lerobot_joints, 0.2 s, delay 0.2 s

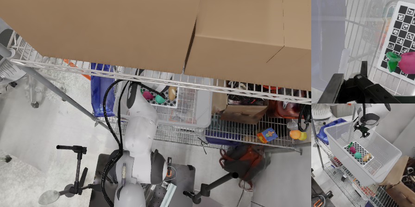R joints 9 54 -13 -63 41 115 147, 786 110 211, 6 43 -90, 31 -87 -39, 74. Camera 324 -40 1328, 28 5 -96, 17 -99 0
{"j1.pos": 8.9, "j2.pos": 54.0, "j3.pos": -13.3, "j4.pos": -62.9, "j5.pos": 40.6, "j6.pos": 115.1, "j7.pos": 146.7, "grip.pos": 84}

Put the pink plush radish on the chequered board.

{"j1.pos": 14.4, "j2.pos": 38.8, "j3.pos": -16.8, "j4.pos": -78.2, "j5.pos": 34.8, "j6.pos": 114.7, "j7.pos": 146.1, "grip.pos": 100}
